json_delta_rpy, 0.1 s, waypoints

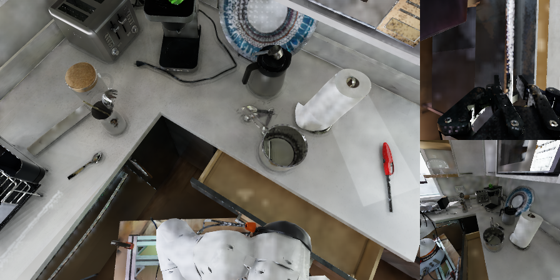R -42 -419 -63, 82 -15 -55, 49 -29 82, 32. Camera 85 -85 1015, 34 0 -94, -1 -100 0

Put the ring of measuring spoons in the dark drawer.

{"arm": {"position": {"x": 10.8, "y": -4.5, "z": 45.7}, "rotation": {"roll": 0.8, "pitch": 5.2, "yaw": -2.1}, "grip": 0.87}}
